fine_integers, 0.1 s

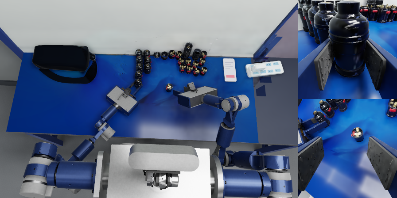R 403 -107 180, 43 48 -77, 42 -86 -30, 54. L 485 107 28, 79 -57 -21, -59 -81 1, 35. Camera 1 37 1297, 30 0 -95, 5 -100 1
40324,-10663,18039,-25731,-4627,-7513,5418,48546,10669,2763,20770,-6656,16714,3505

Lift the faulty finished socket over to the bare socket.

40319,-10654,18041,-25729,-4630,-7512,5425,48400,10606,4287,20775,-6785,16733,0
